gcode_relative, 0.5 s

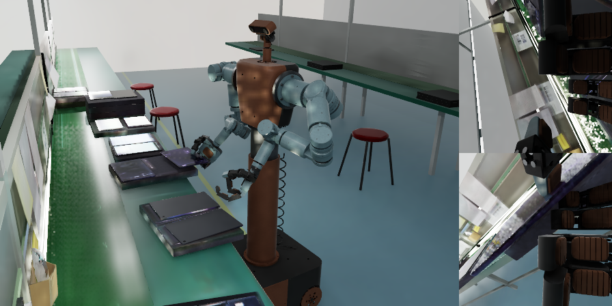R 262 -287 49, 92 39 0, -10 24 97, 7, tips -74 -81 101, -70 -103 106, -42 -96 91, -14 -82 62, 5 -92 52. L 422 312 178, 73 -53 42, 34 -24 -91, 42, tips -74 77 106, -78 129 113, -55 141 112, -12 83 63, 8 91 52. Base. Camera 1189 1661 858, -48 -81 -34, -86 51 0

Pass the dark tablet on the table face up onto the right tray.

T1 G91 G1 X3.9 Y-1.7 Z-22.9 A-0.3 B0.6 C-0.5 S0.0
T2 G91 G1 X1.0 Y0.3 Z1.3 A0.2 B-0.2 C-0.1 S43.5
M100 (base) 0.0 0.0 -0.1
